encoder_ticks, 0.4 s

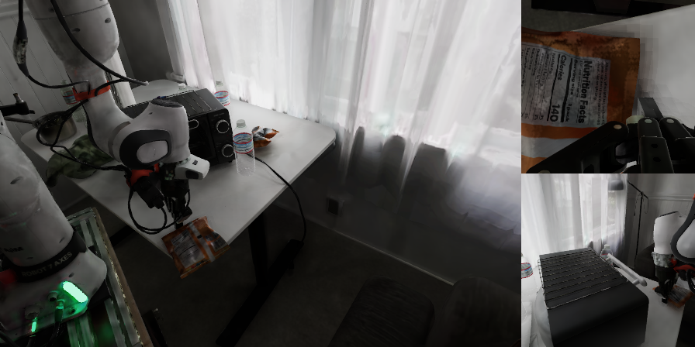R joints 11 7 -4 -169 -6 166 10, 259 38 19, -19 -5 -98, -7 100 -4, 0. Camera 149 -575 627, 42 66 -62, 81 -58 -7
2178,2130,2005,128,1984,3932,2163,0

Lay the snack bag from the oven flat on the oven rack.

2165,2121,2004,125,1959,3929,2158,0
